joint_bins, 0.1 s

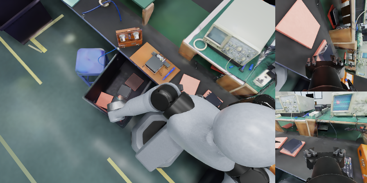R joints -116 72 70 135 24 -32 -38, 303 -322 137, 78 24 -57, 29 -96 -1, 90. L joints 99 -65 -12 -133 -96 11 -34, 293 20 63, 63 -53 -57, 43 -37 82, 61. Camera -192 189 1114, 19 19 -96, 69 -72 0

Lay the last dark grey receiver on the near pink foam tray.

128 128 128 128 128 128 128 255 141 133 119 122 127 126 139 176
